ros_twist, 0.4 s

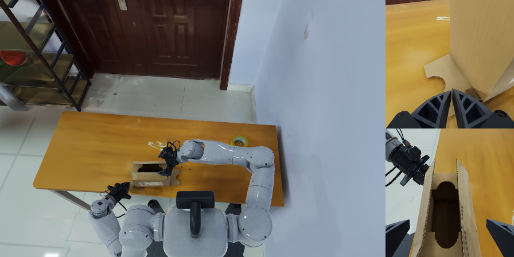R 353 192 223, -1 74 -67, 100 2 0, 89. L 304 401 41, 74 -33 -58, -41 -91 0, 11. Camera -130 -1 1424, 51 1 -86, 1 -100 -1

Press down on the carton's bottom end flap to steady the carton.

right_twist: {linear: {x: -0.005, y: 0.030, z: -0.017}, angular: {x: 0.00, y: 0.00, z: 0.00}}
right_gripper: {position: 0.089}
left_twist: {linear: {x: 0.014, y: -0.009, z: -0.055}, angular: {x: 0.00, y: 0.00, z: 0.00}}
left_gripper: {position: 0.011}
